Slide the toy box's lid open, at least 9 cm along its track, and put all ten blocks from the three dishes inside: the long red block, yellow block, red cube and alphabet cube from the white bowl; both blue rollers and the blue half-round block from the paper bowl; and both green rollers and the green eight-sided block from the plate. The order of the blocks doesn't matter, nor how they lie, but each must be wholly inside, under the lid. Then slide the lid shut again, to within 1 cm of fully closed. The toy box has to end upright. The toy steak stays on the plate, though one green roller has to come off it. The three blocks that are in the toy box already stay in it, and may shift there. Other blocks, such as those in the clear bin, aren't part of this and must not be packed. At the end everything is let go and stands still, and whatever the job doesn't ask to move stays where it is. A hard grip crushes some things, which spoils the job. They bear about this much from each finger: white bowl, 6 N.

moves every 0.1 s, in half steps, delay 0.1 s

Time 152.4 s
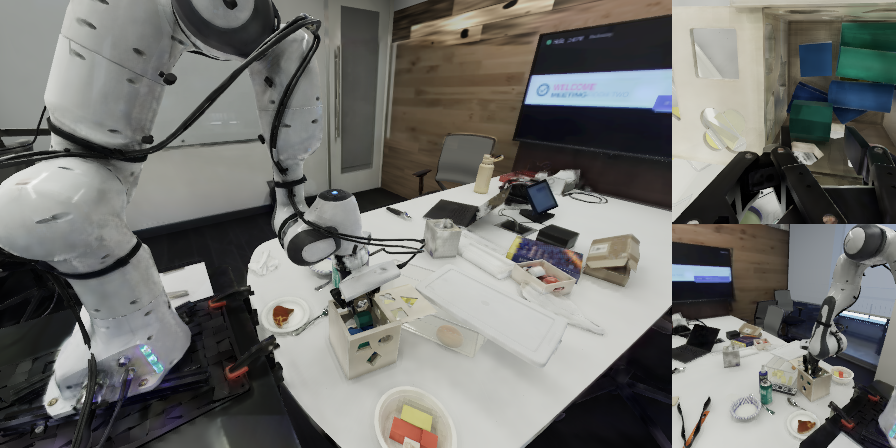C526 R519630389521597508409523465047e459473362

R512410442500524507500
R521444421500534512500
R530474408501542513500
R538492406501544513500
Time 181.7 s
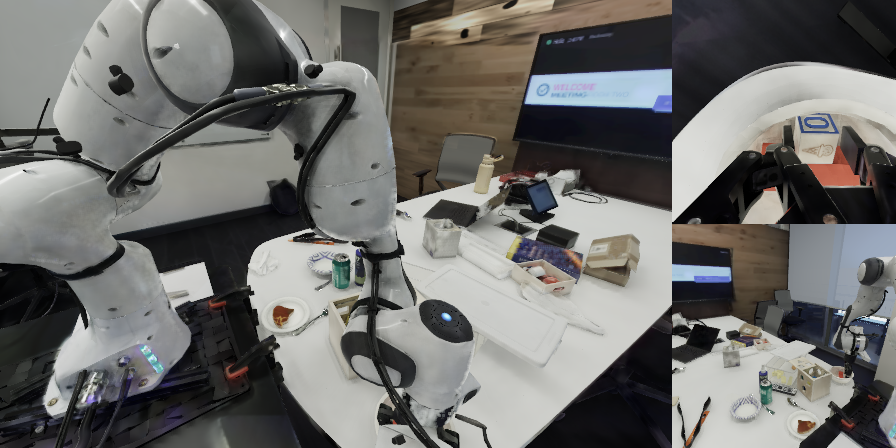C526 R536656316499600500407499537043e479495332

R502498503
R501496502
R498496501
R498496501
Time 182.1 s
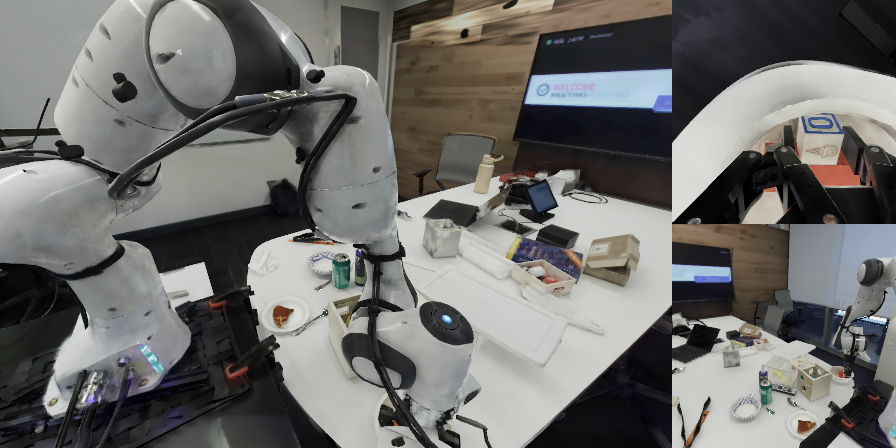C526 R537656316500600500407500537043e480495332

R497496502
R497496502
R497496502
R497496502
R497496502
R497496502
R497496502
R497496502
R497496502
R497496499
R497496499
R496496498
R496498498
hold
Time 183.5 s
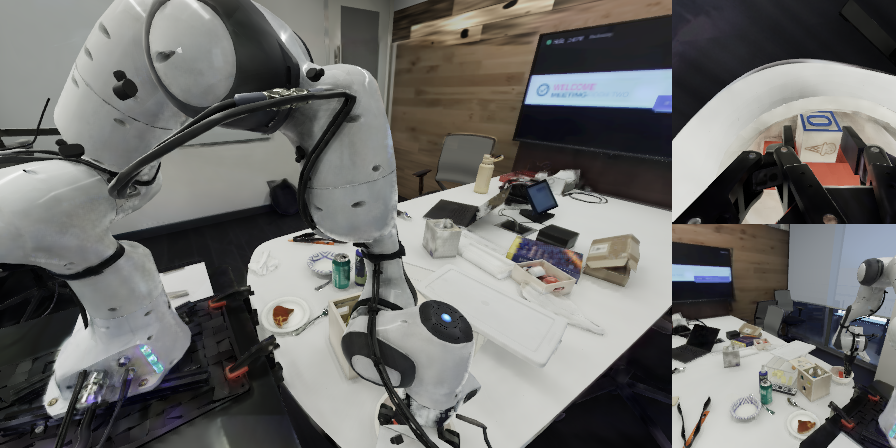C526 R537656317500600501407500537043e479495332

hold
hold
hold
R501500497498500501460
R501500497498500501460
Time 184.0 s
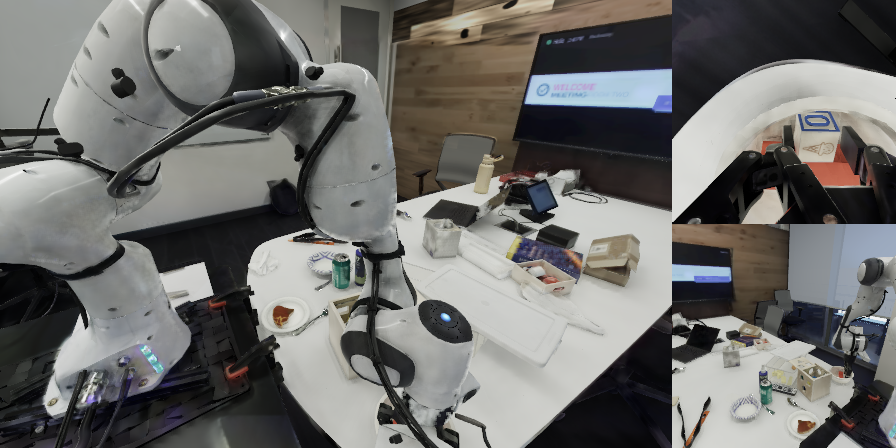C526 R537656317500600501407500537039e479495332

R502500499498500501461
R500500500500500500470
R500500500500500500471
R500500500500500500471
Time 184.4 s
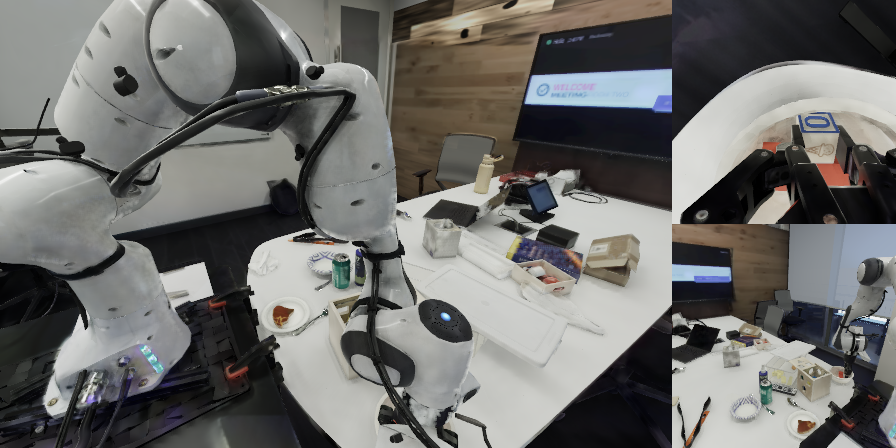C526 R537656316500600500407500537029e479494333

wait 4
R499456503
R499412505500498500490
R495370515499494503490
R487344526499490503490
R476340546499486503490
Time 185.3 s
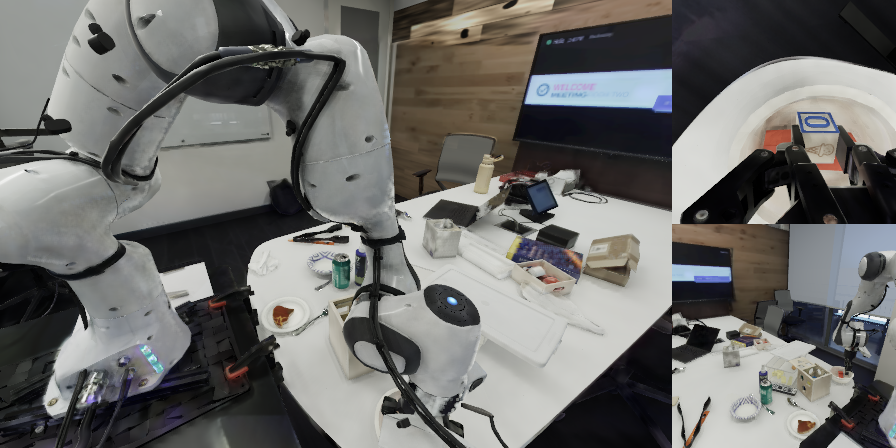C526 R538643317500600500406500535029e473486335

R463348563499484503490
R450374585499476505490
R442396599497466506490
R443430600497464506490
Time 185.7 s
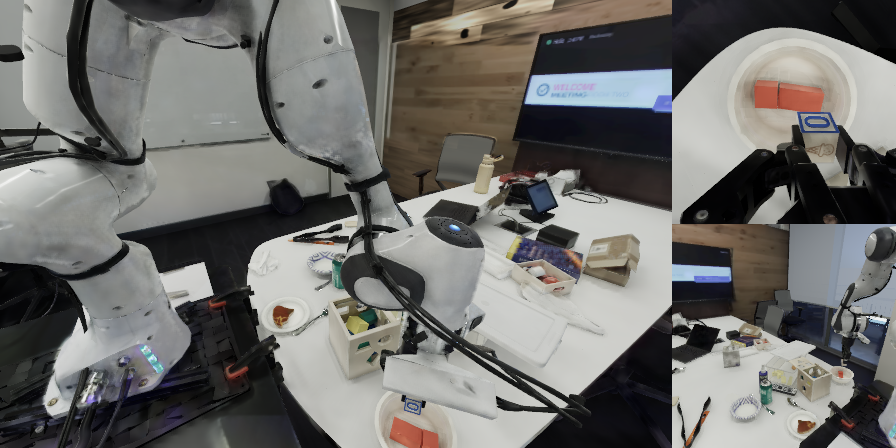C526 R535623329498600501403498524029e461472340

R447456596497466506490
R454474587496470505490
R459488584498472504490
R461494585498472504490
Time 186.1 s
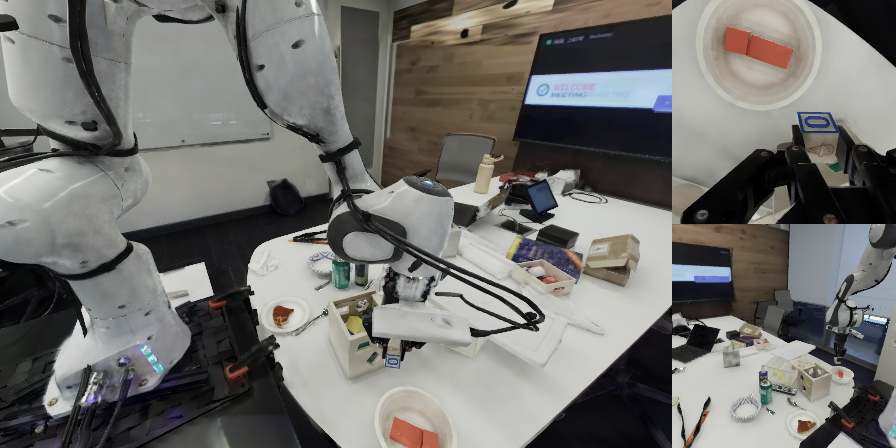C526 R528618344495600500400495507029e454466345

R463496588498472504490
R466496589498472504490
R467496591498472504490
R469496590498474504490
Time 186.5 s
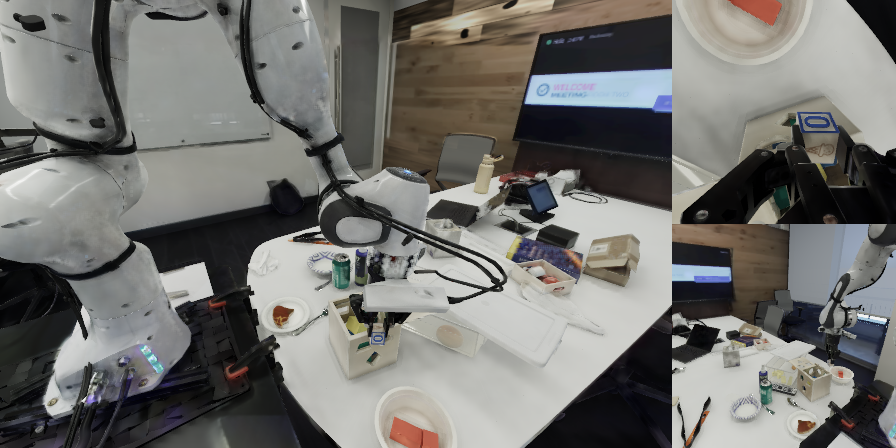C526 R522618358493600499401493492029e452465349

R469496590497474502490
R469496590497474502490
R470496584497474502490
R478494561498482501490
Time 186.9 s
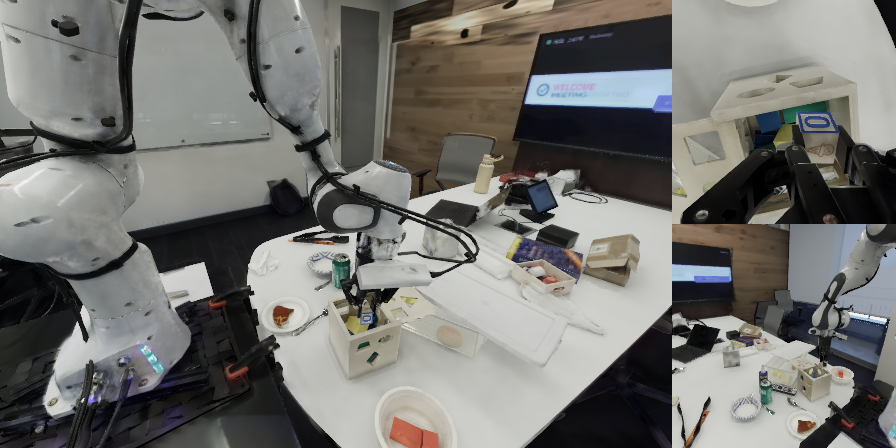C526 R517619372492600497403491479029e450465353

R484494551498484501490
R488494539498486501490
R489494537498486501490
R491494536498488501490
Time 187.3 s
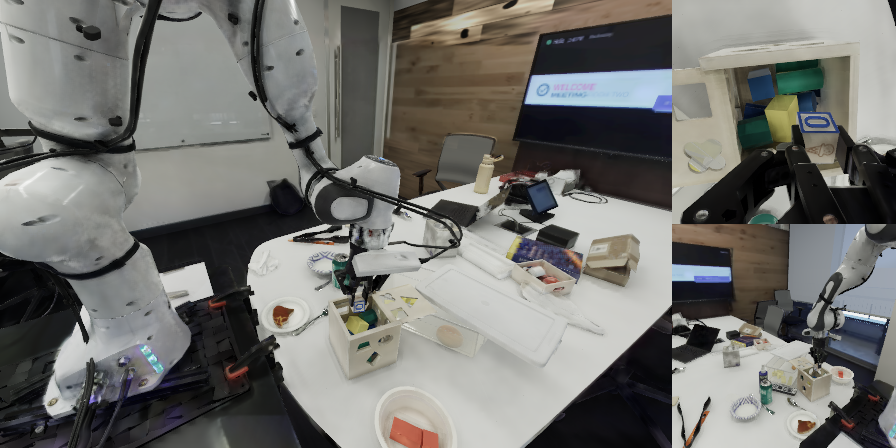C526 R514619379491600497405490472029e449464356

R493494532497490499490
R497494527497490499490
R500496523497492499490
R501496522497494499490
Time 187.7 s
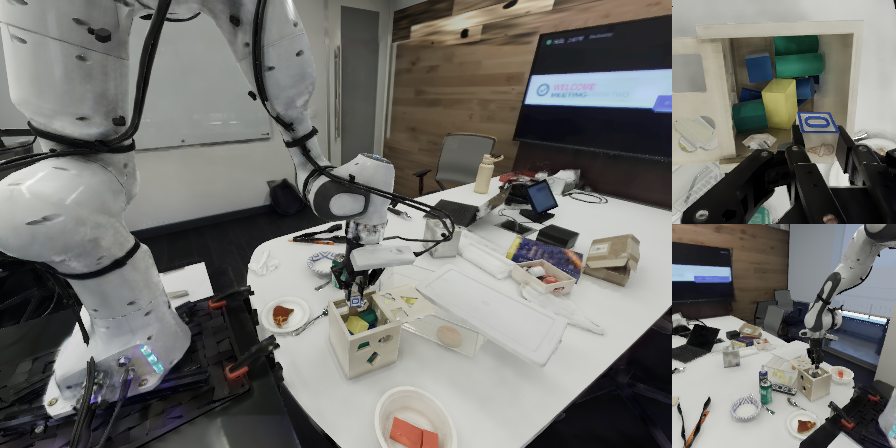C526 R512619383490599496406490467029e449464357

R501496522497494499490
R501496522497494499490
R504496519
R507496512
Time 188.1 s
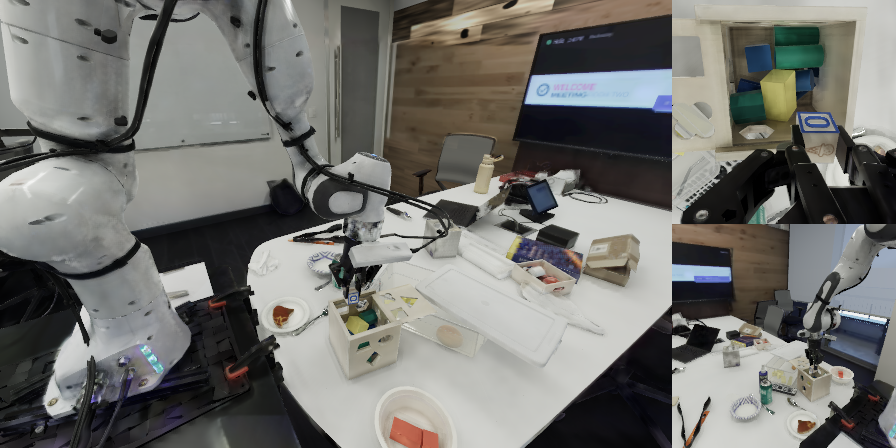C526 R511619386490599496407489465029e449464357

R509496508
R510496506
R510496506
R510496506
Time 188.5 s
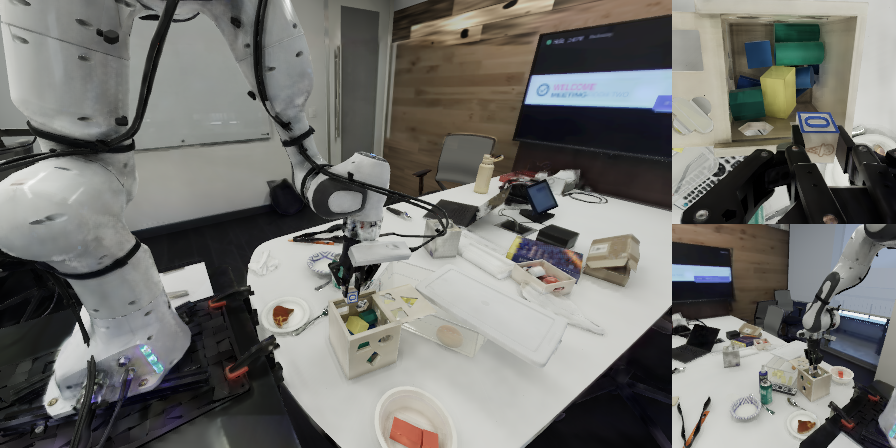C526 R511619386490599496407489464029e449464358

R509496504
R506498503
R504500500
hold
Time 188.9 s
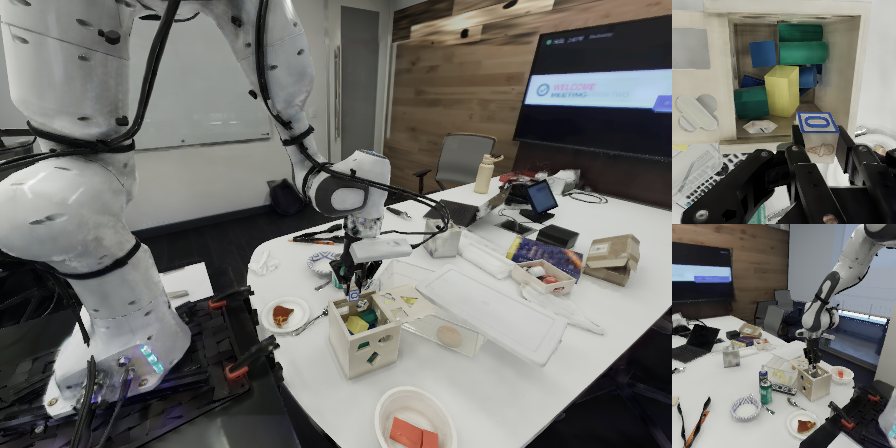C526 R512618387491599495407490464029e449464358

R501502497
hold
hold
hold
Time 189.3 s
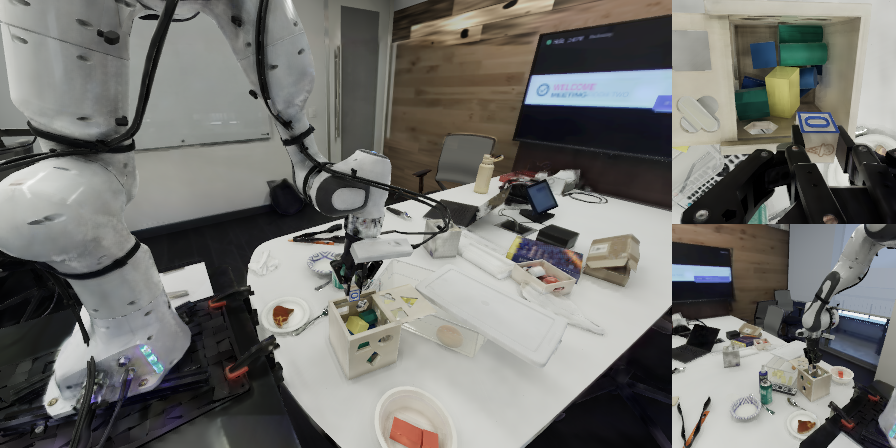C526 R512618386491599495407490465029e449464357

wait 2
R520504486502500496490
R540506470504500491490
R561506458506500487490
R573510451509498483490
R573512451509496483490
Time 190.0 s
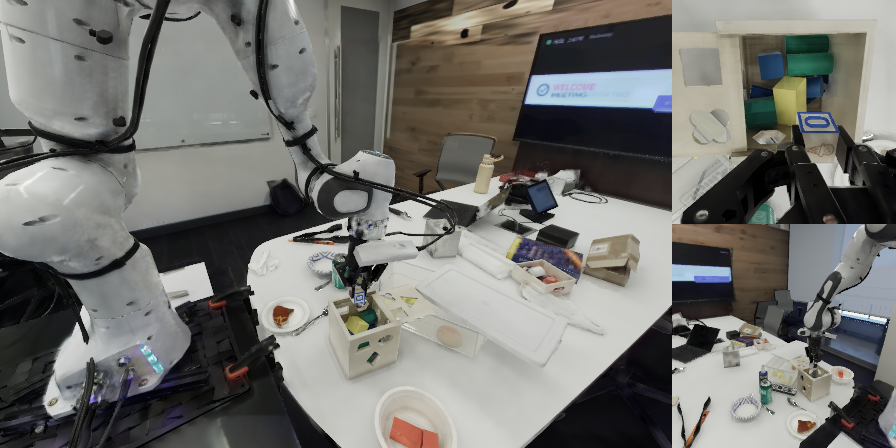C526 R517617382495600497406494466029e450465355

R570514453509496483490
R549518469506496487490
R530520485504496491490
R519534496501496495490
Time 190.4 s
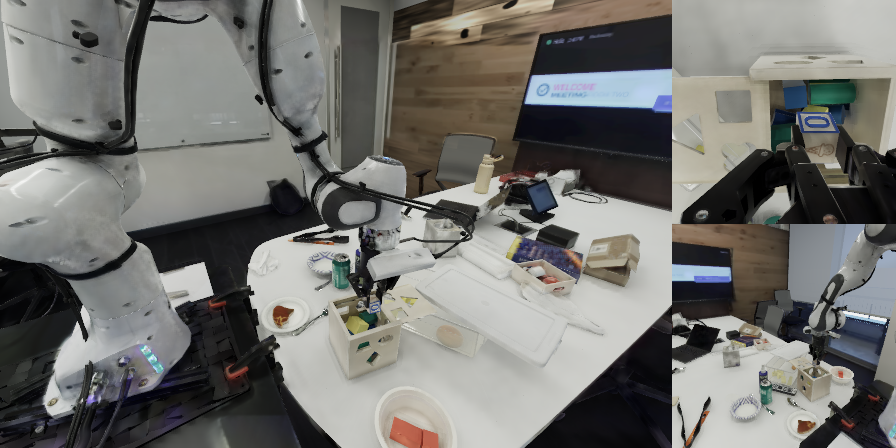C526 R524619376500600499406500466029e453466353

R514546504502496496490
R513564502502496496490
R513572502502496496490
R512574500
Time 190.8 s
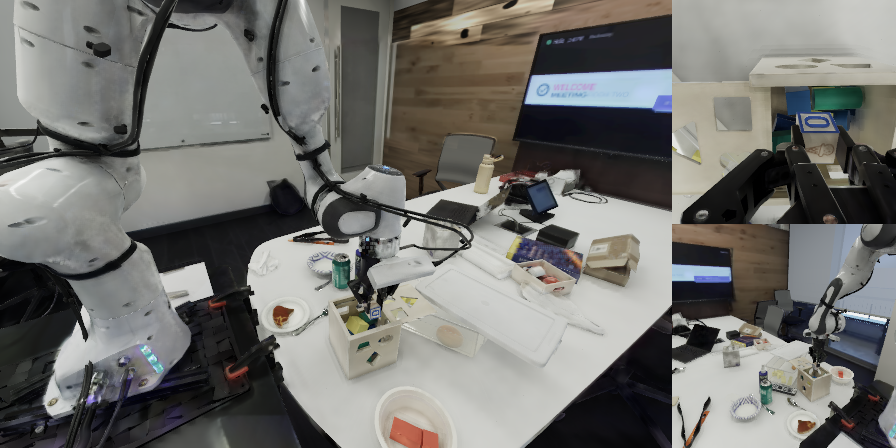C526 R524625376500600500406500466029e457469354

R513554499
R515544498500496496490
R516536495500496496490
R516526495499496494490
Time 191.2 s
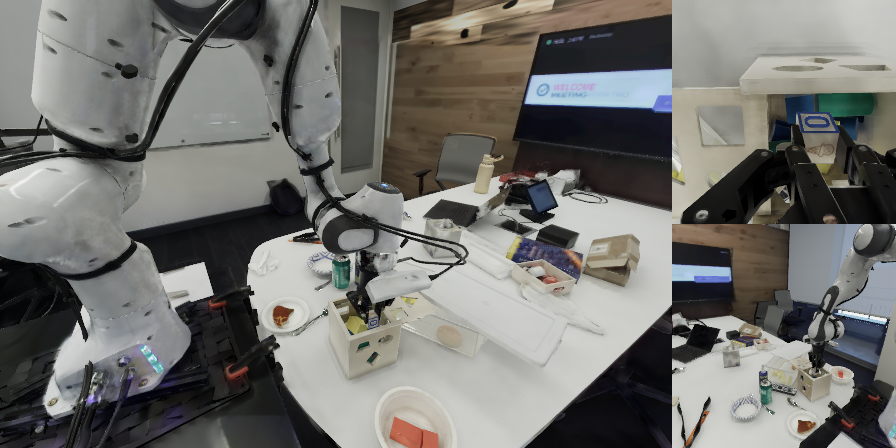C526 R524632377499600501406500466029e462474355

R515526494499496494490
R513526495499496494490
R513526495499496494490
R511526496500496496490
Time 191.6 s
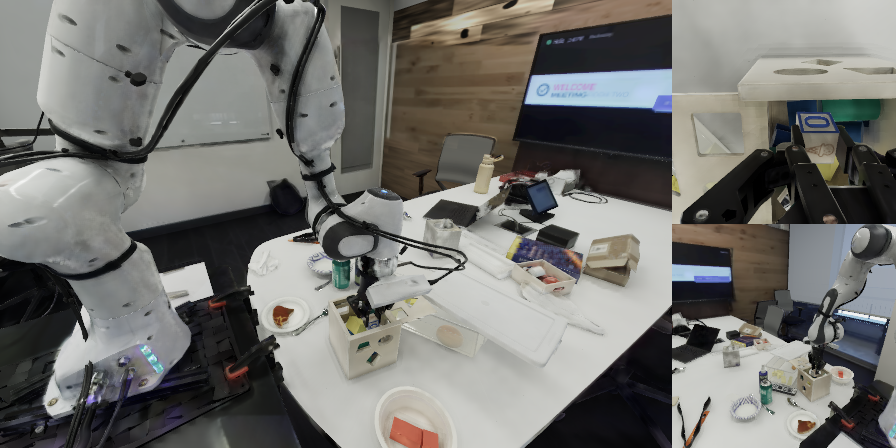C526 R524635377500600501406500466029e464476356

R510528494500496496490
R512528493499496494490
R512522493499496494490
R512516493499496494490
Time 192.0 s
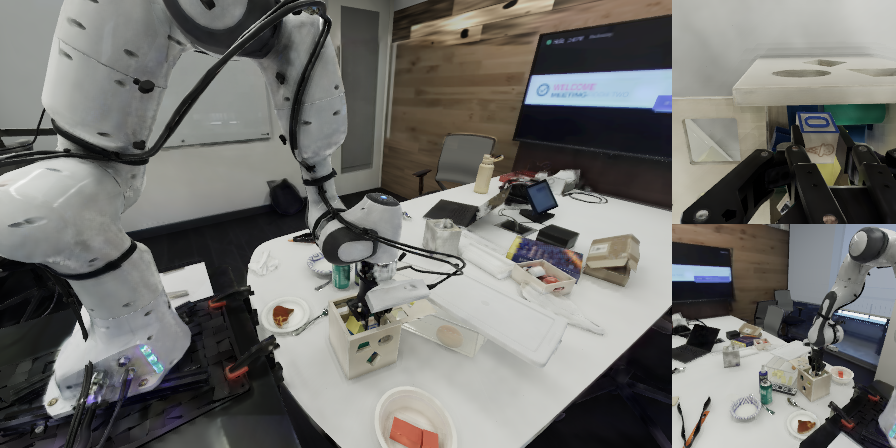C526 R524638377500600501406500466029e466477356

R512510493497494495490
R513506495497494495490
R513504495497494495490
R512506493498496497490
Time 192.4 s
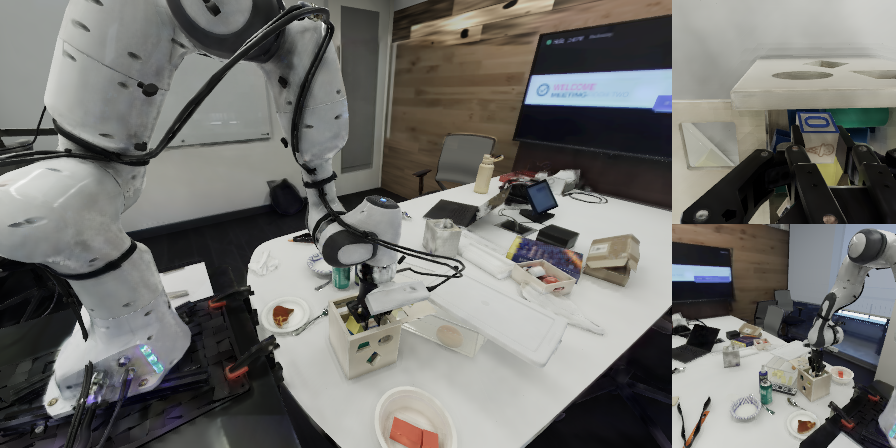C526 R524638377500600501406500466029e467478356

R509506495
R505506497
R503504498
hold
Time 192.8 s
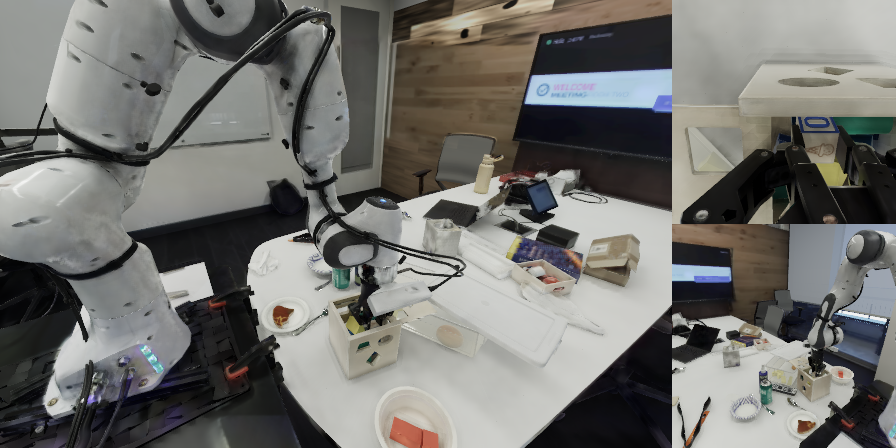C526 R525639376501600500407501464029e467479357

hold
hold
hold
hold
R498498501502500499514
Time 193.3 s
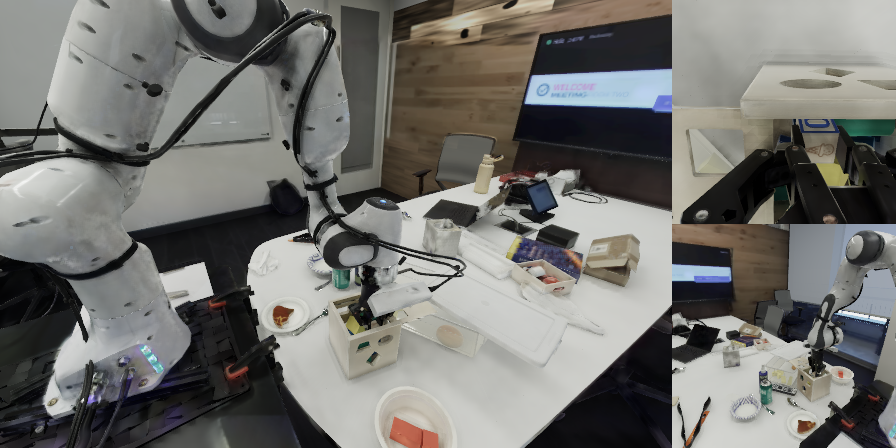C526 R525639376502600500407501464029e467479358

R498498501500500500507
R498498501500500500507
hold
hold
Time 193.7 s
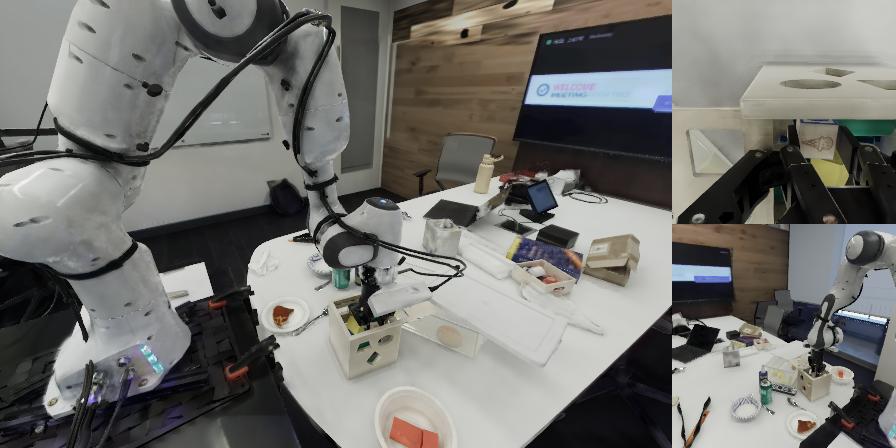C526 R525639376502600500407502464036e466478357

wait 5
R488474495
R480448493
R481408490
R481374488
R484378481501506502500
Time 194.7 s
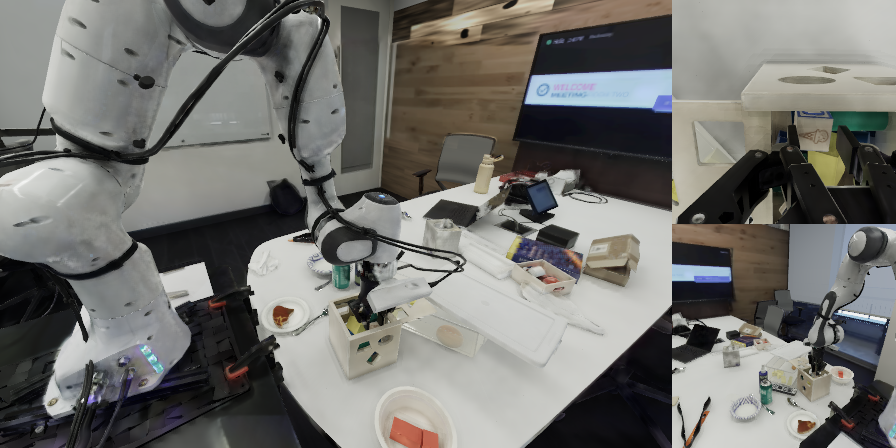C526 R525633376503600500407502464036e462474356

R487396473501510502500
R486428469501524502500
R488456463499538503500
R491476461500548504500
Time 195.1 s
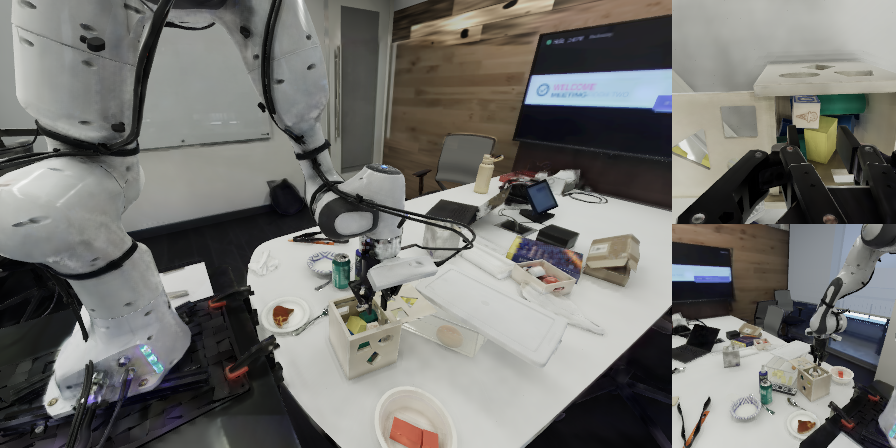C526 R526620373503600501404503472036e454467354

R494484462500554504500
R498488462499556503500
R500488461499558503500
R500488461499558503500
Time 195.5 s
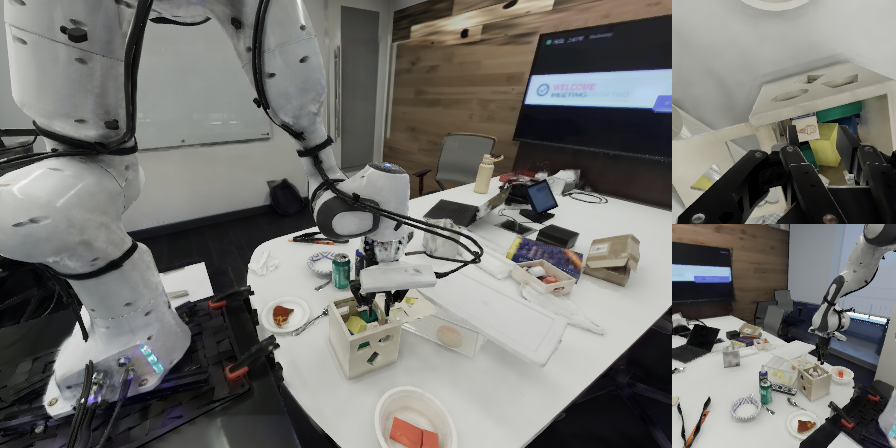C526 R526619368503600500400503498036e453466353

R501488462499558503500
R501490462499558503500
R504490463500558504500
R504490463500558504500
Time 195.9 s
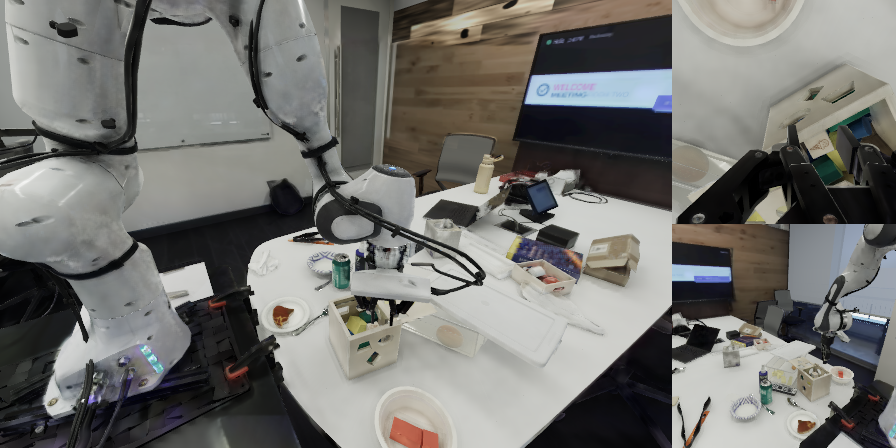C526 R528619362503600500403503526036e453466352

R506490462500558504500
R508490463499556503500
R509492464499556503500
R510494466499558503500
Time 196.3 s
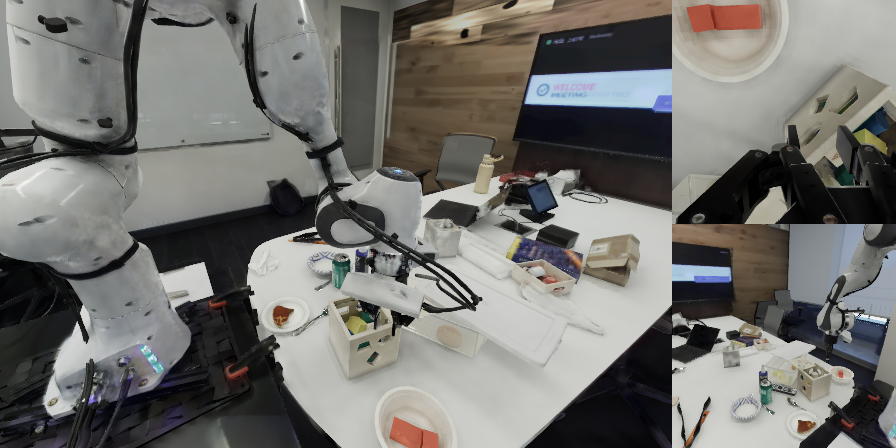C526 R529619356503600500414502551036e453466352

R510496466500558504500
R510498466500558504500
R512502465500558504500
R512506465500558504500
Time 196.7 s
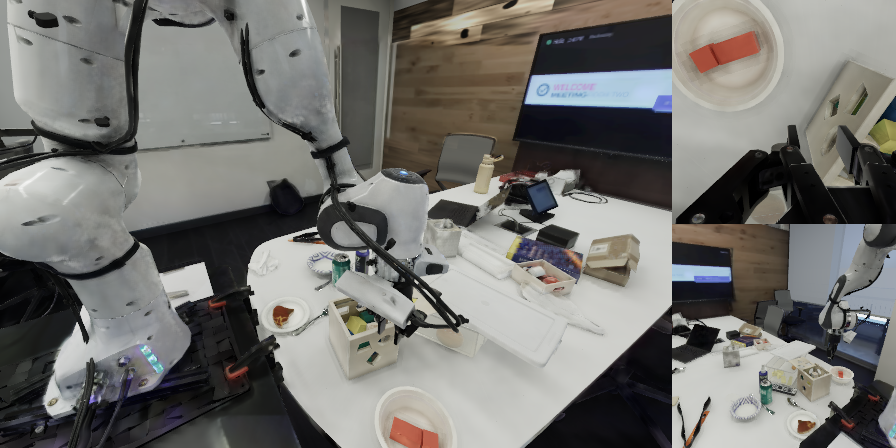C526 R530618351502600500431502572036e453466352

R512510465500558504500
R513516467500558504500
R513518467500558504500
R513520467500556504500
